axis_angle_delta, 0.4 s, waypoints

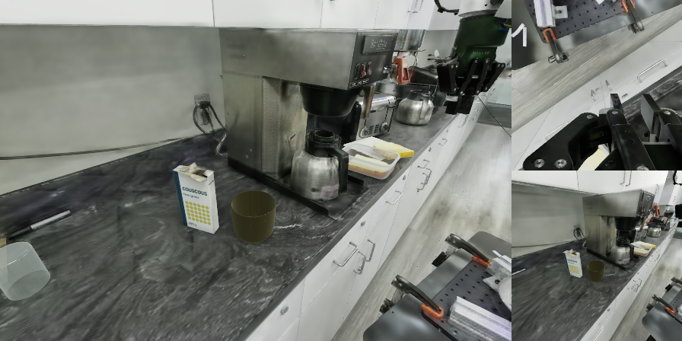R 266 1 298, -9 6 -99, 36 93 2, 26. Camera 53 634 438, 75 -46 -48, -53 -85 -1

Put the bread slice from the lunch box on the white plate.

position: 9.5 -12.0 -5.5; rotation: 0.12 0.10 -0.99 26.6; gripper: 2.6
